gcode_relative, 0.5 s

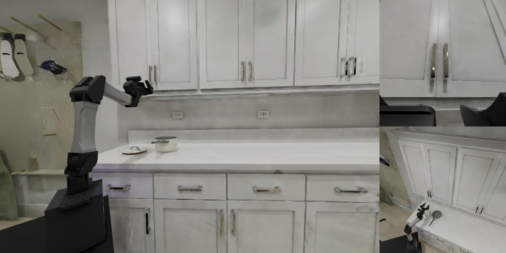R 385 335 510, 55 48 68, 66 -75 0, 73. Camera 75 -607 262, 60 80 -5, 80 -60 -2

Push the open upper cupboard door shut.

M2
